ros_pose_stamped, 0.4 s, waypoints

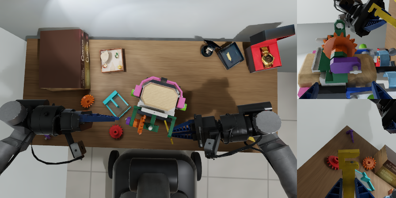R 223 -54 155, -14 97 -22, 77 25 58, 13. L 270 133 248, 0 -100 0, 2 0 -100, 59. Camera 292 5 858, 6 4 -100, 1 -100 -4
right_pose: {position: {x: 0.2231, y: -0.0539, z: 0.1550}, orientation: {x: -0.298, y: -0.721, z: -0.536, w: 0.321}}
right_gripper: {position: 0.0131}
left_pose: {position: {x: 0.2702, y: 0.1330, z: 0.2479}, orientation: {x: 0.007, y: 0.706, z: -0.708, w: 0.005}}
left_gripper: {position: 0.0590}

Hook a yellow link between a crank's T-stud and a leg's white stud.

right_pose: {position: {x: 0.2113, y: 0.0181, z: 0.1629}, orientation: {x: -0.431, y: -0.560, z: -0.561, w: 0.431}}
right_gripper: {position: 0.0000}
left_pose: {position: {x: 0.2700, y: 0.1330, z: 0.2478}, orientation: {x: 0.007, y: 0.706, z: -0.708, w: 0.004}}
left_gripper: {position: 0.0601}
